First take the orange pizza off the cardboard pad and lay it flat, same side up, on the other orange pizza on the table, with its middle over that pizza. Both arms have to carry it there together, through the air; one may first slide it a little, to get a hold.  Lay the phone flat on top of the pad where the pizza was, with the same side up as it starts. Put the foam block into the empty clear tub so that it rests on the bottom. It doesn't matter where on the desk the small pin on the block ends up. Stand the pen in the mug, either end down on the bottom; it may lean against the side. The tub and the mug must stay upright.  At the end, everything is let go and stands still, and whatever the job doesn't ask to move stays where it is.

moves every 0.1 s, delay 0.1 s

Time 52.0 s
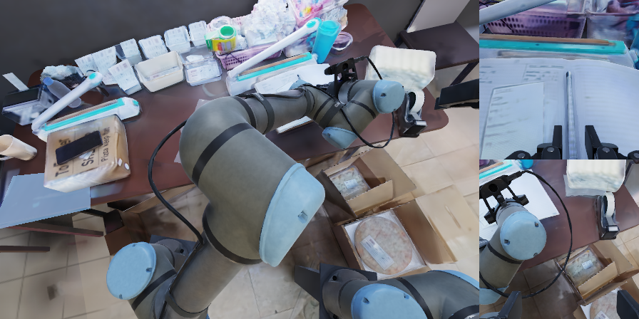C566 R593587310508588547599500484088 L556661390471564571592500539024

L500503500
L500503500
L500502500
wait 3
L500501500
L500503500
L500508500500499500500
L500513500
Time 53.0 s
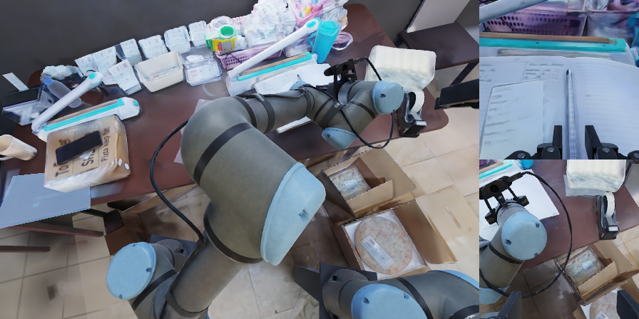C566 R593587310508588547599500484088 L556663390470564571592500539024

L500513500
L500509500
L500506499
L500505499
L500503499500500500476
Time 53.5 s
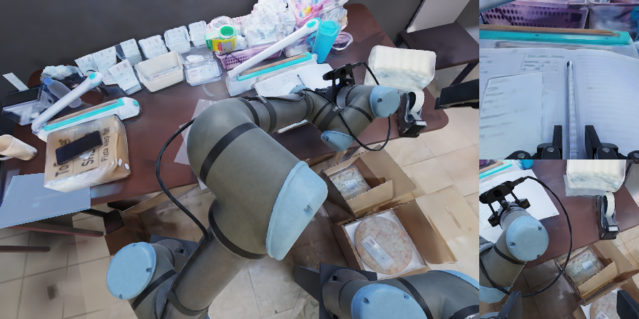C566 R593587310508588547599500484088 L556667390470564570592500540024

L499502500500500500476
L499501500500500500477
L500501500500500500492
L500501500500500501494
L500501500500500501494
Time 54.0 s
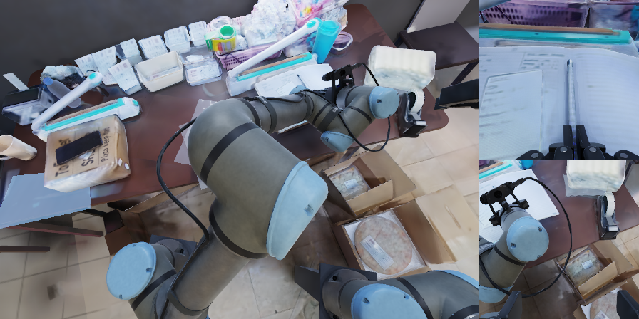C566 R593587310508588547599500484088 L556667390470564570592500540007

L500501500500500500494
L500501499
L500500499
L499500499
hold
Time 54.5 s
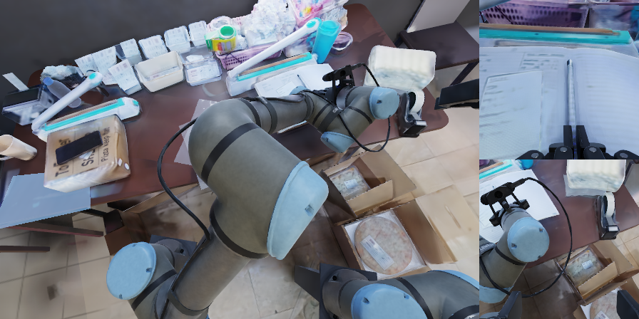C566 R593587310508588547599500484088 L556668390470564571592500540007

L499496500
L500491500
L500482500
L500473501
L482465499500494495494
L464461496499489490494
L450458494499484486494
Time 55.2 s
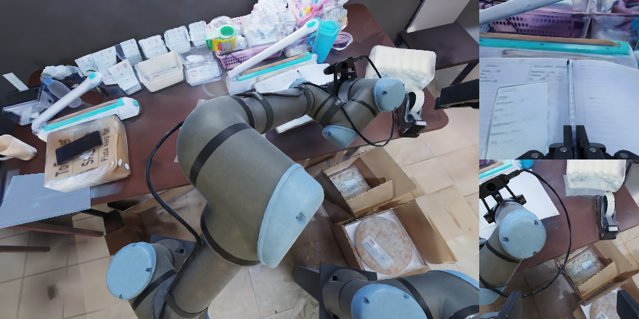C566 R593587310508588547599500484088 L553659389469566569590497543007

L451459494499485485494
L451459495499484485494
L451459495499485486494
L451459494499484486494
L451460494499485486494
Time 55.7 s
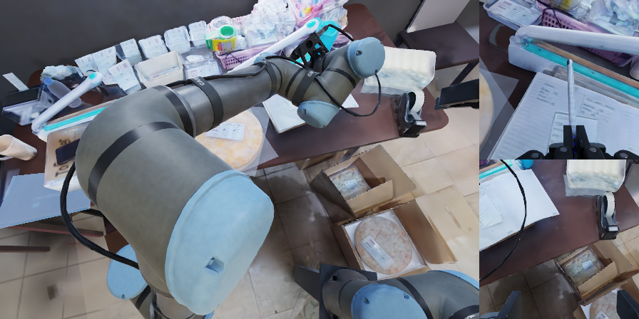C566 R593587310508588547599500484088 L531641386469574559574479564007

L469474496499490491494
L486488499500496496494
L499498500
L500498501
L499498500
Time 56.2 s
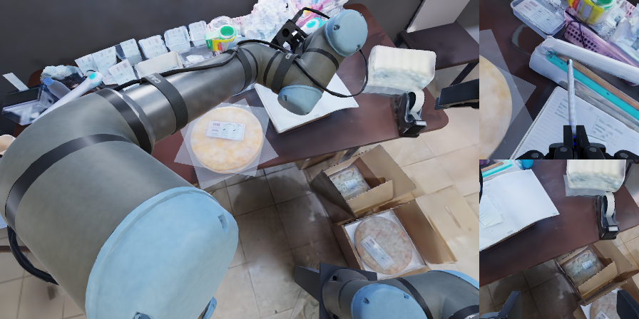C566 R593587310508588547599500484088 L521633384471578556564473572007

L499498500
L499498500
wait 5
L498500503
L490501511498498500493
L479502522496495499493
L466505533494493498493
L453507542493491497493
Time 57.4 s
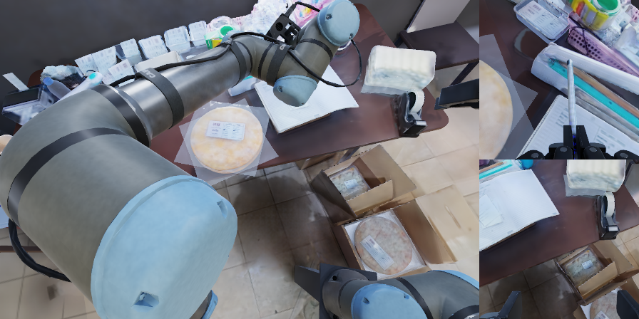C566 R593587310508588547599500484088 L515633389469579552561474575007

L439507550492489496493
L426507555490487495493
L412507556489485493493
L397507556489483492493
L384506552490481490493
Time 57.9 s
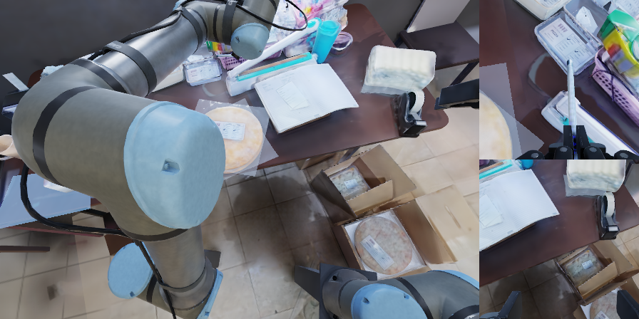C566 R593587310508588547599500484088 L482635412468588534543482589007

L372505546490480488493
L362504537490479486493
L352502527491478485493
L346501514493478484493
L342498501495477483493
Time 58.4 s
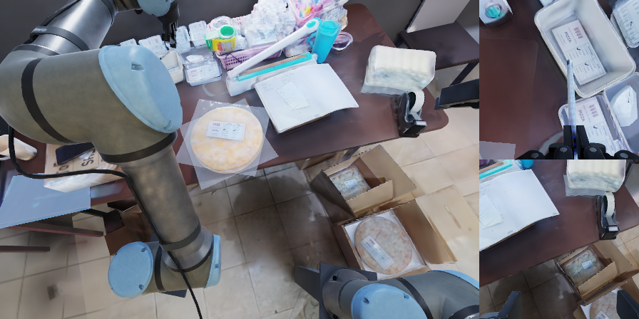C566 R593587310508588547599500484088 L419636429480597511508490599007

L400499496497485489493
L399498488498484489493
L385496477499482487493
L398497479500484489493
L405496471501485488493
